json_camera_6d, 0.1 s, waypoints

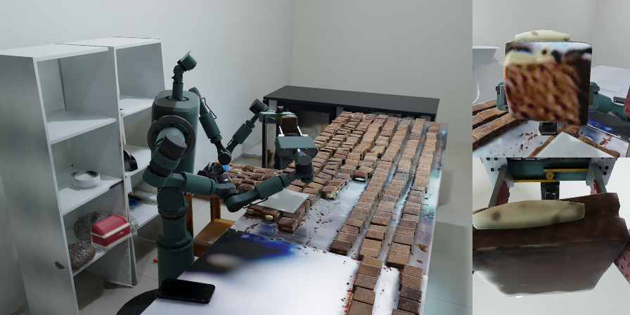R 219 -115 1842, -15 -67 73, -98 1 -19, 68. L 206 -158 1899, 19 19 -96, -98 2 -19, 83. Base. Camera 800, 0 -94 -34
{"right": {"position": [0.219, -0.115, 1.842], "rotation": [-0.120, 0.743, 0.658, -0.981, 0.012, -0.193], "gripper": 0.068}, "left": {"position": [0.206, -0.158, 1.899], "rotation": [0.019, -0.981, -0.195, -0.981, 0.018, -0.191], "gripper": 0.083}, "base": [0.000, 0.000, 0.000]}

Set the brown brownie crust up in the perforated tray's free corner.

{"right": {"position": [0.219, -0.116, 1.841], "rotation": [-0.122, 0.744, 0.657, -0.981, 0.011, -0.194], "gripper": 0.063}, "left": {"position": [0.211, -0.159, 1.888], "rotation": [0.020, -0.981, -0.195, -0.981, 0.018, -0.191], "gripper": 0.083}, "base": [0.000, 0.000, 0.000]}
